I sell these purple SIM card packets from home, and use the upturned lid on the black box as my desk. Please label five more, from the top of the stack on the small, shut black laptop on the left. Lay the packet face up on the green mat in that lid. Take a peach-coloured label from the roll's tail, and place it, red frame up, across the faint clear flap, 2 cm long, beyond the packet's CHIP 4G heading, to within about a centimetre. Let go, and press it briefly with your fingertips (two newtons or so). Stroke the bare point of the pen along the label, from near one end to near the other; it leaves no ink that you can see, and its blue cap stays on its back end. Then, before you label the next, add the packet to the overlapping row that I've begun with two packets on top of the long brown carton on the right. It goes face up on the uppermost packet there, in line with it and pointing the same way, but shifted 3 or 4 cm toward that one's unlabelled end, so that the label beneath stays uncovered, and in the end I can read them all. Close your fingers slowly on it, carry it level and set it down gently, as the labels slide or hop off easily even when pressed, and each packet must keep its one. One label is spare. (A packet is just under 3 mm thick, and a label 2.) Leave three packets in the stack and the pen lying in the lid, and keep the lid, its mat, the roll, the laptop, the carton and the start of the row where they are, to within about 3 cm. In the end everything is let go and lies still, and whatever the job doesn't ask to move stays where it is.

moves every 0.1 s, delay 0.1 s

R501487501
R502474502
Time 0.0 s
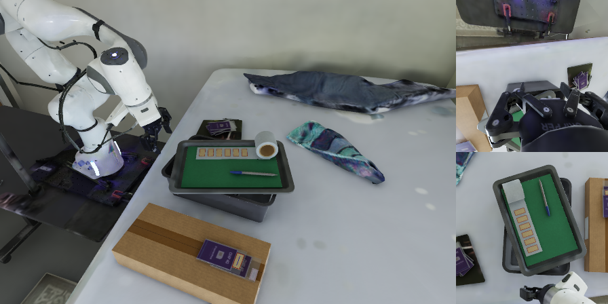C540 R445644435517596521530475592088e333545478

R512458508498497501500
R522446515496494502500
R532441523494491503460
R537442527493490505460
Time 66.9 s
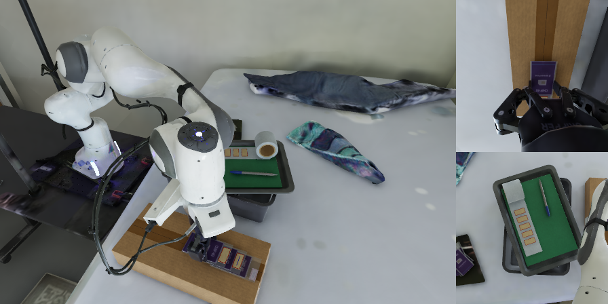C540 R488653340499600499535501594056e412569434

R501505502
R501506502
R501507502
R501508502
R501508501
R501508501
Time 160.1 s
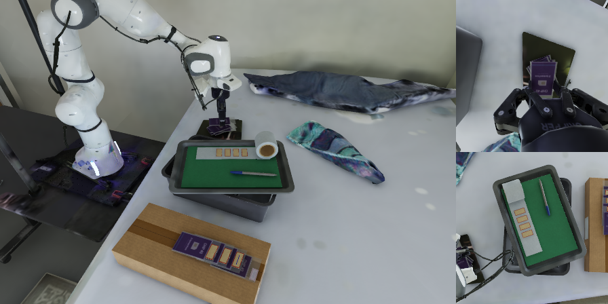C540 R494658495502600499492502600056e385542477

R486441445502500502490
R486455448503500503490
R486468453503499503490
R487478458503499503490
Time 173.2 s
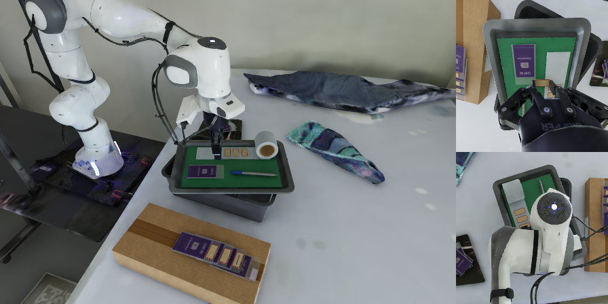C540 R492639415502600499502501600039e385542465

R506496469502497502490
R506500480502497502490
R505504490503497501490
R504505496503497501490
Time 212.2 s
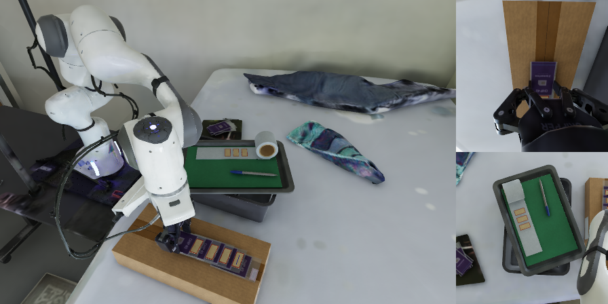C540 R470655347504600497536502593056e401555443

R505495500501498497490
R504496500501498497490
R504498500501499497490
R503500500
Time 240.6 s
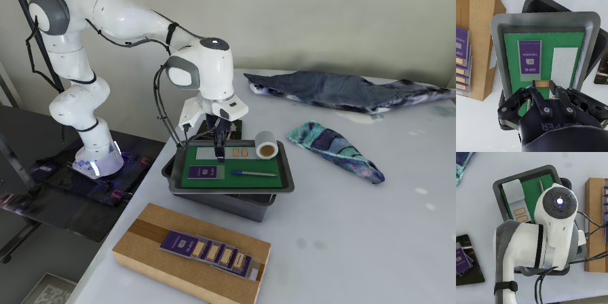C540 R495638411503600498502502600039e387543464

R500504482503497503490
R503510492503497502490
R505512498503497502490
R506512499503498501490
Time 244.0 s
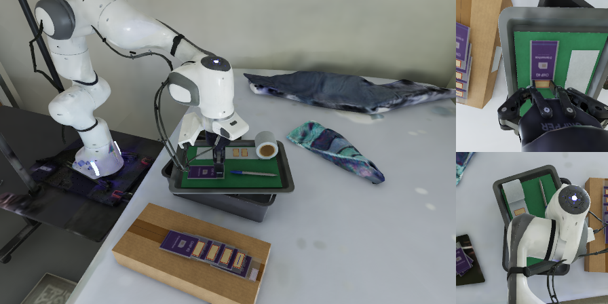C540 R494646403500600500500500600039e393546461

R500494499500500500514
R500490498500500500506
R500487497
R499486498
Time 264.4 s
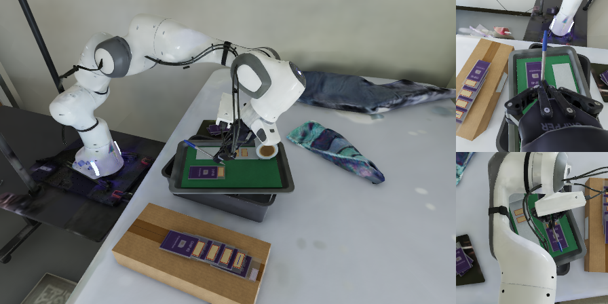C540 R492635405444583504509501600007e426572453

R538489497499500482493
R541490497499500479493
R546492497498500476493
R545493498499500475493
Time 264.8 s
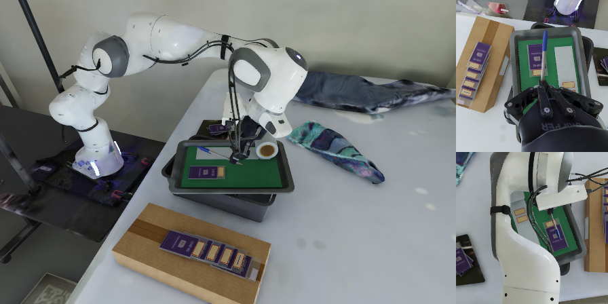C540 R505634403462592502509501600007e424571453

R543497500499500477493
R542501501500500478493
R535502502500500483493
R533505502500499485493
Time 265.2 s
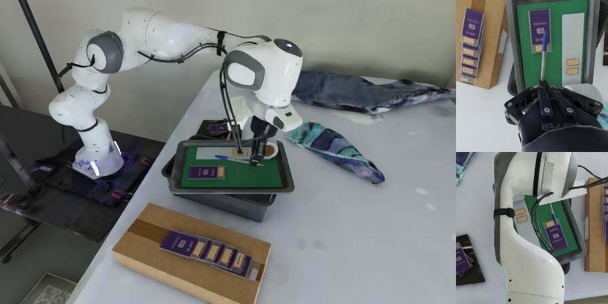C540 R520635400485599500509501600007e422568453

R531506502500499487493
R526505502500499490493
R515507503500499494493
R508510504500499497493
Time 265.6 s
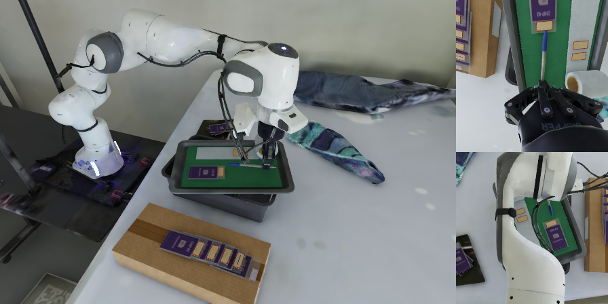C540 R529637399498600499509501600007e422568453

R504511504
R502510504
R502507504
R502505504
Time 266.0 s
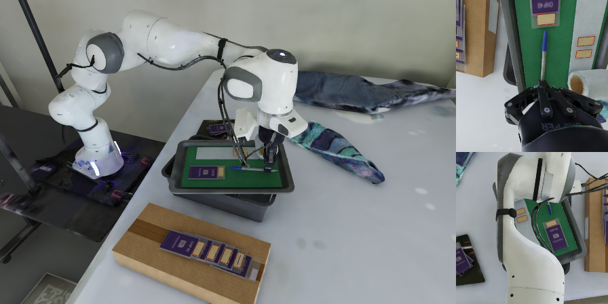C540 R530641399500600499510501600007e422568453

R502503504
R502502505
R503501505
R503501505
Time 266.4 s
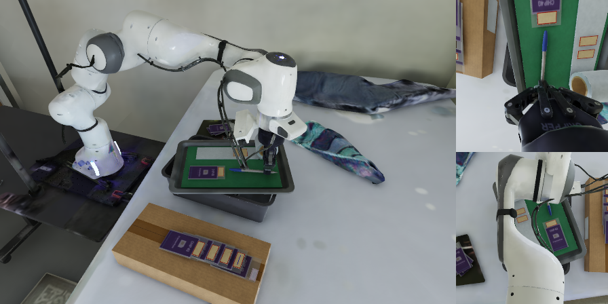C540 R530642399500600499510501600007e422568453

R503500504
R502500504
R502500504
R502500504
R502500504
R503500504
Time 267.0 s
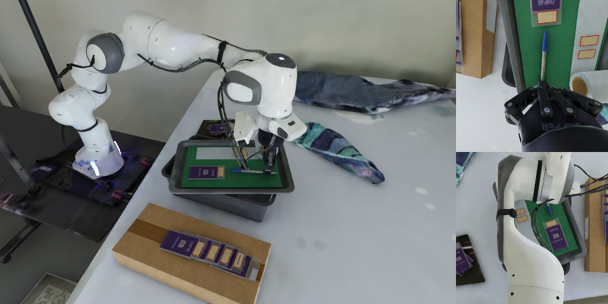C540 R530643399500600499510501600007e422568453

R502502504
R501504503
R501506502
R500507501
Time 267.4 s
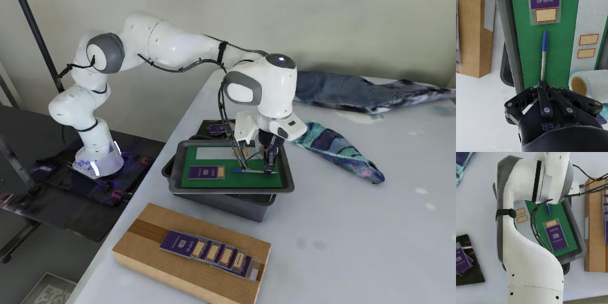C540 R531643400500600500509500600007e422568453

R500506501
R500506501
R501505501
R501505501
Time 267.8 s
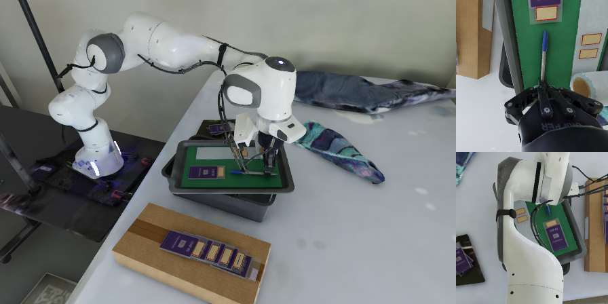C540 R531645400500600500509500600007e422568453

R501503501
R501502500
hold
hold
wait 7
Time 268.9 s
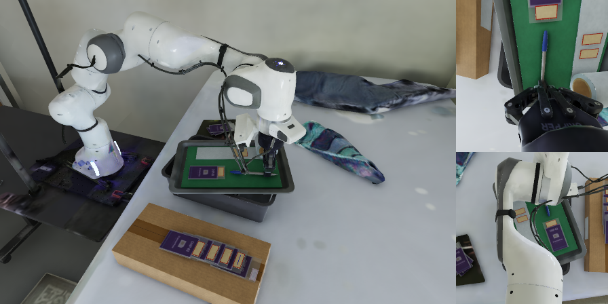C540 R531646400500600500509500600007e422568453

hold
hold
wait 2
R500500499500500500525
R500499500500500500525
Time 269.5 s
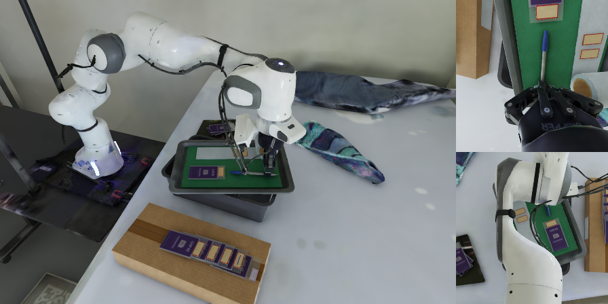C540 R531646400500600500509500600007e422568453

R500493500500500500525
R500487500500500500515
R499477500500500500506
R499468501
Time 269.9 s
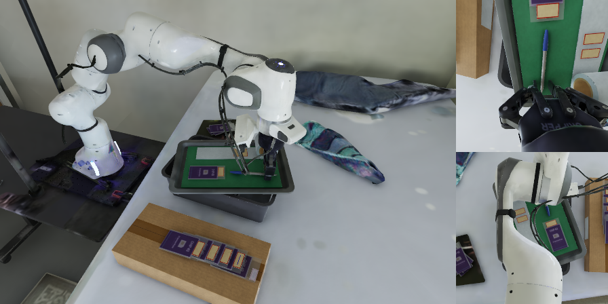C540 R531646400501600499508501600033e422568453

R484469503
R468472505501499502500
R452477507502498503500
R440482509502497503500
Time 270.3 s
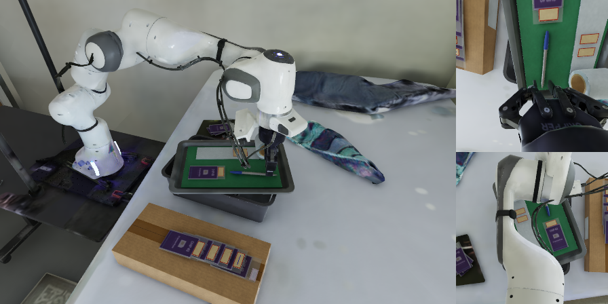C540 R530640399503600498508501600033e420566453

R434484511501497503500
R447487511
R446490512500498501535
R444493511499497501535
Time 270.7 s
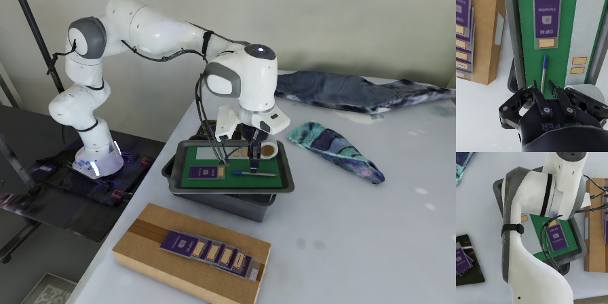C540 R518637399501600501506499600034e411557456

R439495510498496501533
R449494509498497501524
R448496510498497501514
R446498511498496501505
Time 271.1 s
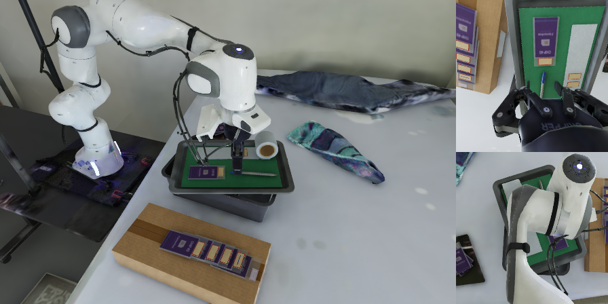C540 R506637400501600502504498600066e402550458

R441502510498496501500
R452500509497497501500
R453501509497497501500
R456501509497497501500
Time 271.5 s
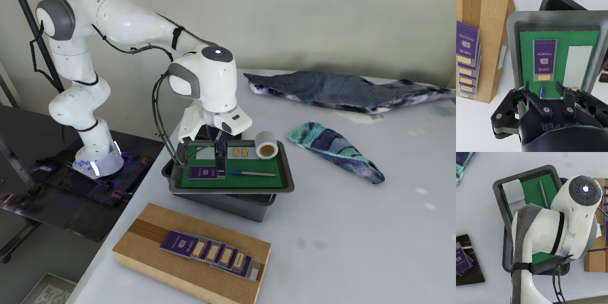C540 R495639401501600502503498600068e393546460

R459502508498497501500
R467505507498497501500
R476507505497498501500
R483507504497498501500
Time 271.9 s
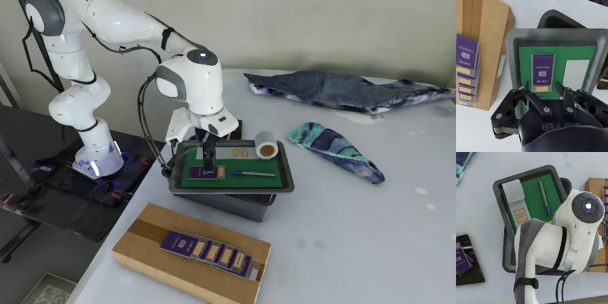C540 R487641402501600502502498600068e387544462

R487506503497498501500
R489504503497498501500
R490501503497498501500
R491500502497498501500
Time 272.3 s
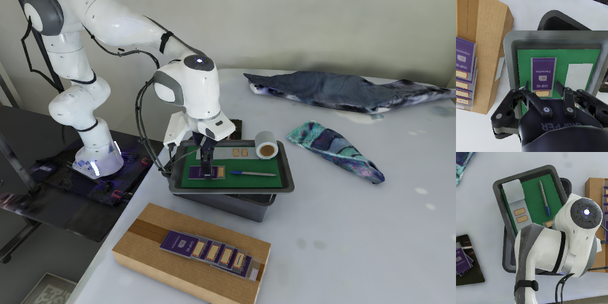C540 R485645402501600502501498600068e386543462

R491499502498498501500
R492498502498498502500
R492497502498498502500
R492497502498499501500
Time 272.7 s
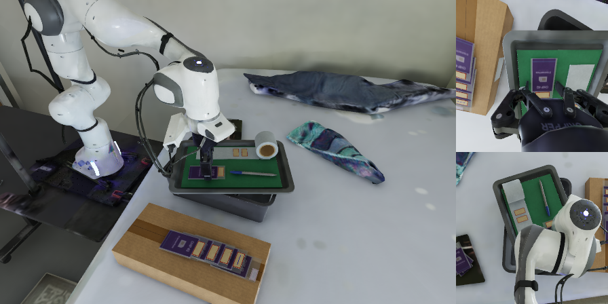C540 R485646402501600502501498600068e386543462

R492497502498499501500
R492498502498499501500
R493498502498499501500
R494497502
R496498503
R497500502
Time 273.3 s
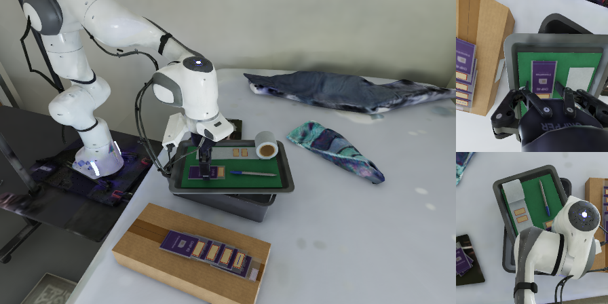C540 R484646402500600501500499600068e385543462

R498503502
R499505501
R499505501
R500505500
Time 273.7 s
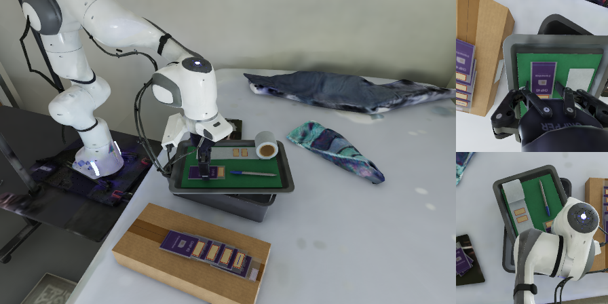C540 R483647403501600501500499600068e385543462

R500505500
R501504500
R501503500
R501502500
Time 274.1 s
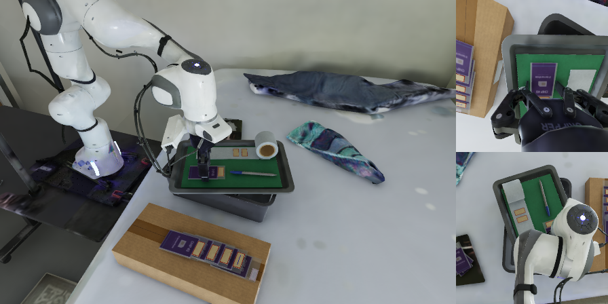C540 R483648403501600500500500600068e385543462

hold
hold
hold
hold
R501501499499501501495
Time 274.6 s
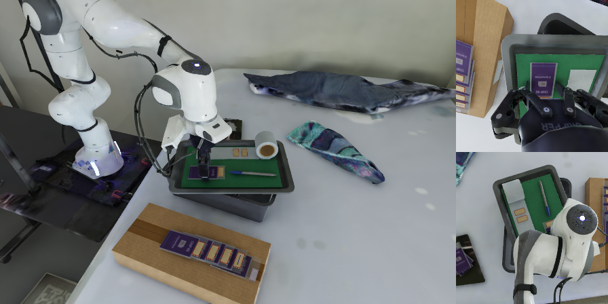C540 R483648403501600500500500600068e385543462

R501501499499501501495
hold
hold
R501501501500500500495
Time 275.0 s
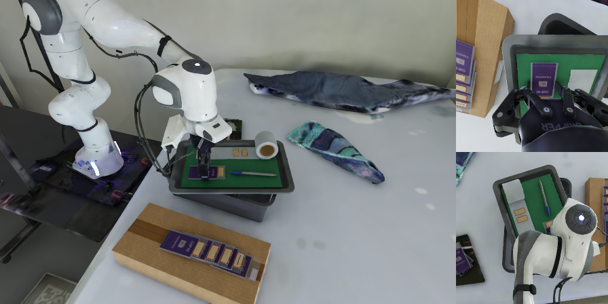C540 R483648402501600499500501600062e385543462

R501501501500500500495
hold
R500502499
R500502499501500501489
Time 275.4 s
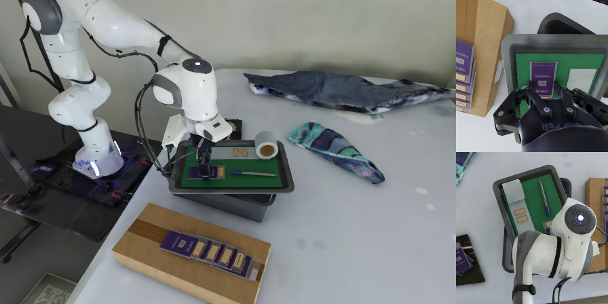C540 R483647403501600499500501600057e385543462

R500502499501500501489
R500502499501500501490
R499502499501500501491
R499502499501500501491
R499502499
R499499499
R499496499
R499490499
R499485499
R499477499
R499471500
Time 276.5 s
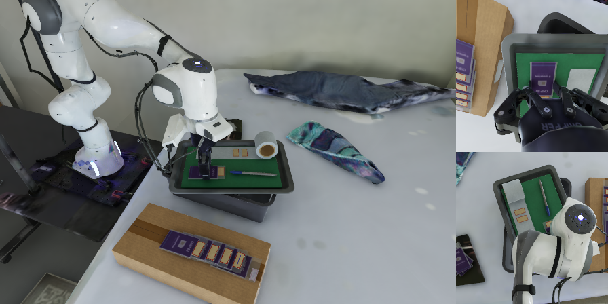C540 R484647403501600499500501600056e385543462

R494470488500502500490
R488471476500504500490
R481475465500507499490
R477478458501509499490
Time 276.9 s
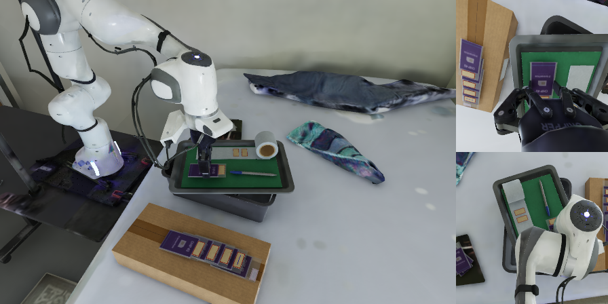C540 R484642399502600499503501600056e384543462

R477481456501509499490
R483484470502506499490
R486487471502506499490
R487490469502506499490
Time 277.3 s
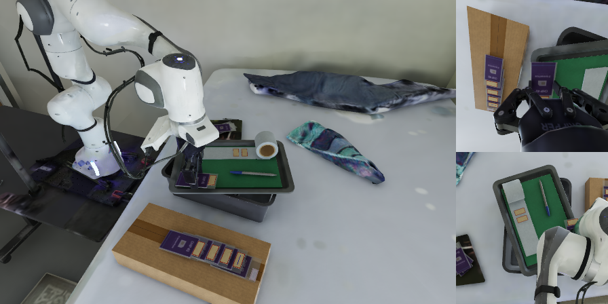C540 R477639386503600497513503599056e383543460

R486491463502507498490
R489492468503506498490
R490495466503507497490
R492497465503507497490
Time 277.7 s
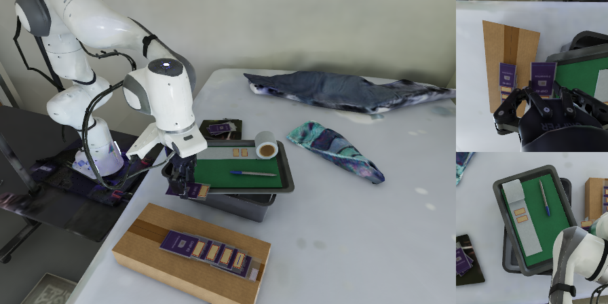C540 R472639375503600496521503598056e384543458

R491499460503507496490
R494498467502505496490
R495502466502504496490
R496507464501503496490
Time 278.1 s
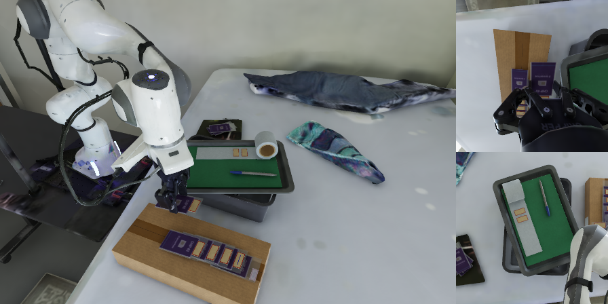C540 R467640366503600496529502596056e386545455

R495511460501504496490
R498508468501502496490
R498510470501501496490
R500510473501500496490
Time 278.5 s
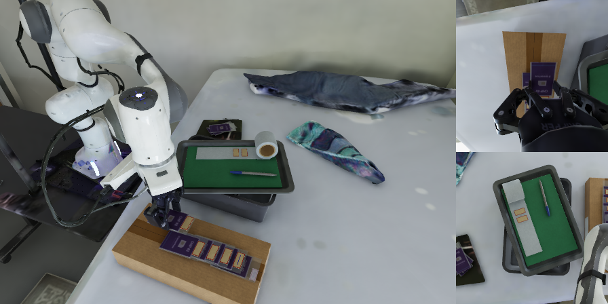C540 R463646356504600496535502594056e390547451

R501508477501500496490
R503508483501499496490
R506507489500498496490
R507504493500498496490
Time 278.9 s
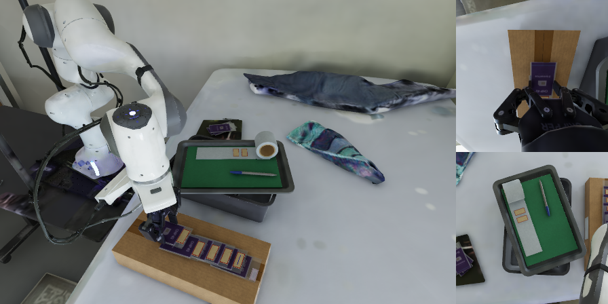C540 R461650351504600497537501593056e393549448

R508502496500498496490
R507500497501498496490
R506498498501498496490
R506496498501497496490
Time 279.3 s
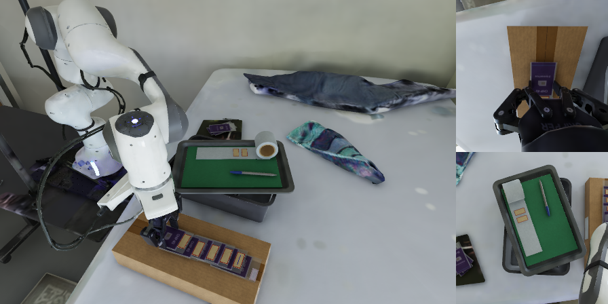C540 R462654349504600497537502593056e394551446

R505495498500497496490
R505494498500498496490
R505494498500498496490
R505494499501498496490
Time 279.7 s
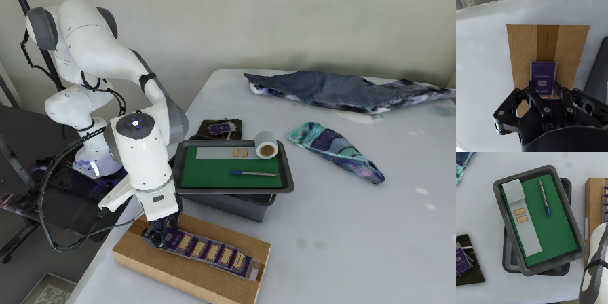C540 R462655349504600496537502593056e395551446

R505495499501498496490
R505495499501498496490
R505495499501498496490
R505494499500498496490
R505494499500498496490
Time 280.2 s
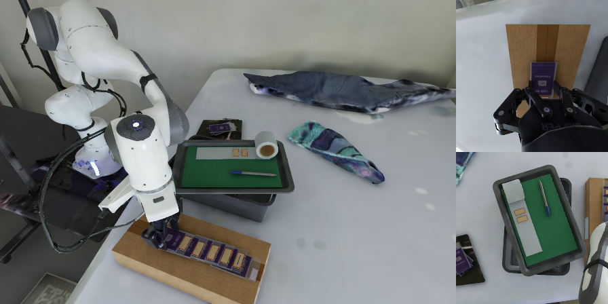C540 R462656349504600497537502593056e395551446

R504496499500498496490
R504498500501498496490
R503500500501498497490
R502502500501498497490
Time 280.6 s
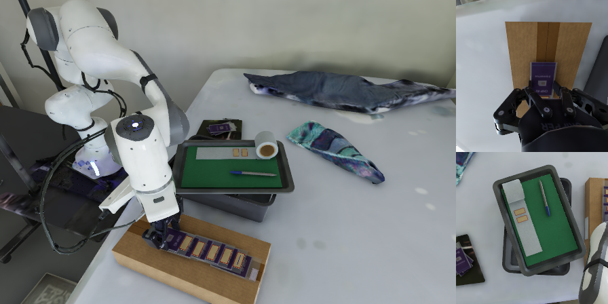C540 R463656349505600497537501593056e395551446

R501503499
R501503499
hold
hold
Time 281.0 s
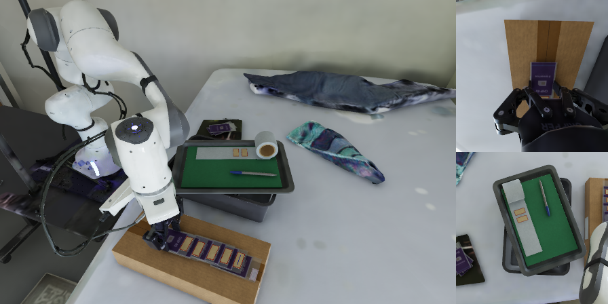C540 R463657349506600497536501593056e396551445

hold
hold
hold
hold
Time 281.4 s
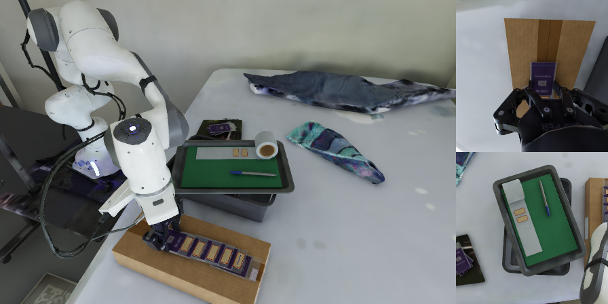C540 R463657349507600497536500593056e396551445

hold
hold
hold
R500500501499500500514
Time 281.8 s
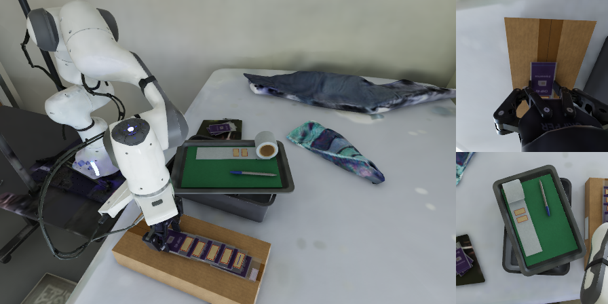C540 R463657349508600498535500594056e395551445

R500499500499500501506
R500499501500500501506
R501498501
R501496500
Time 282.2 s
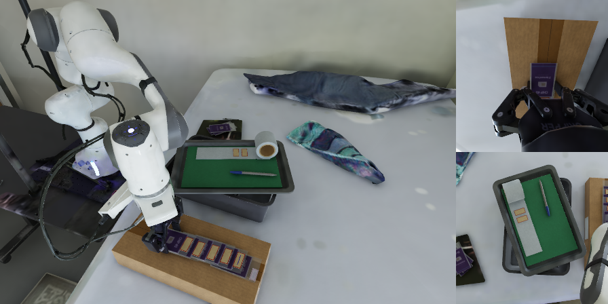C540 R463658349508600498535500594061e396552445

R501495500
R500495499
R500495499
R500495499
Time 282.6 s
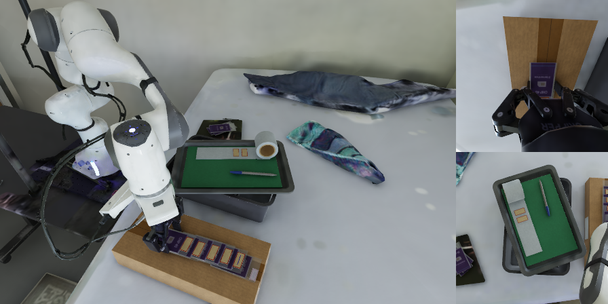C540 R463658349508600497535500594061e396552445

R499496500
R499498501
R498499502
R498499502
